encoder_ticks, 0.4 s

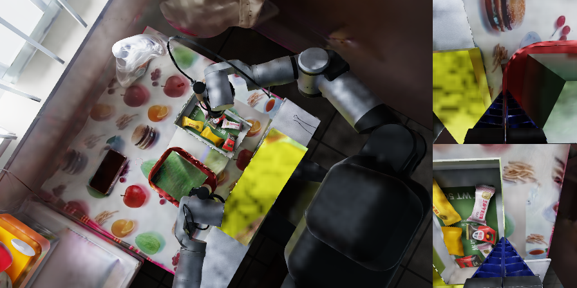R joints -66 -38 58 -69 -70 84 -46, 421 -169 91, 0 0 -100, -3 -100 0, 2. L joints -56 54 -62 -112 66 82 -64, 304 143 102, -1 0 -100, 100 -10 -1, 4. Camera 330 31 1302, 4 -6 -100, -86 -51 0
1293,1614,2704,1258,1254,3007,1529,2,1412,2663,1340,770,2802,2982,1318,4

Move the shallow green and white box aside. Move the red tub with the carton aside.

1333,1487,2671,1241,1212,2999,1400,0,1503,2853,1407,741,2866,2910,1451,0
